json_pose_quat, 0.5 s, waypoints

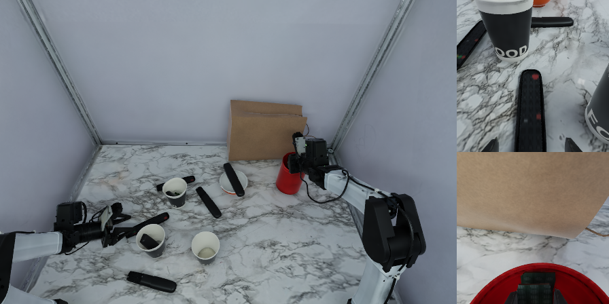R 540 -307 150, 80 13 -59, 18 -98 2, 26. L 300 294 67, 45 -78 -45, -86 -51 2, 50. Camera -88 -29 853, 68 -2 -73, -1 -100 2
{"right": {"position": [0.540, -0.307, 0.150], "rotation": [0.032, -0.888, -0.085, -0.451], "gripper": 0.026}, "left": {"position": [0.300, 0.294, 0.067], "rotation": [0.269, 0.742, -0.417, 0.451], "gripper": 0.050}}

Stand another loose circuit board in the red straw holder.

{"right": {"position": [0.542, -0.311, 0.171], "rotation": [0.038, -0.876, -0.071, -0.475], "gripper": 0.023}, "left": {"position": [0.299, 0.294, 0.067]}}
